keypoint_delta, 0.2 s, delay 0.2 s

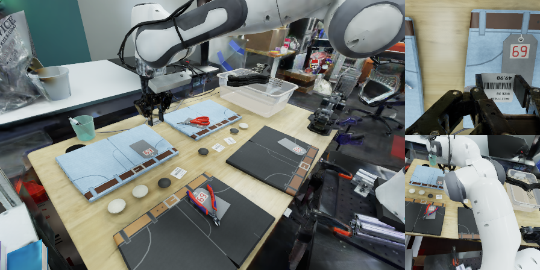R -140 360 607, 2 100 0, -68 1 -73, 42. Camera 481, 4 56 83, 100 -7 0

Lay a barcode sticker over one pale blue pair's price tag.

R491499500469500470525499529
